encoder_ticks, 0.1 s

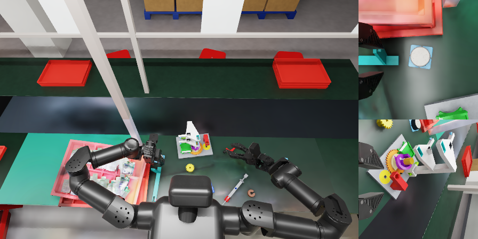R joints -81 -102 107 -125 -64 3 21, 420 -263 183, 55 65 -53, 76 -64 0, 43. L joints -99 65 -109 -124 162 32 73, 336 189 123, 0 0 -100, -8 -100 0, 41. Camera -89 12 1319, 53 3 -85, 3 -100 -2
1130,888,3260,621,1317,2083,2285,43,927,2789,812,632,3891,2408,2884,41

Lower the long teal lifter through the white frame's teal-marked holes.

1130,888,3260,621,1317,2083,2285,44,946,2782,801,640,3862,2401,2863,42
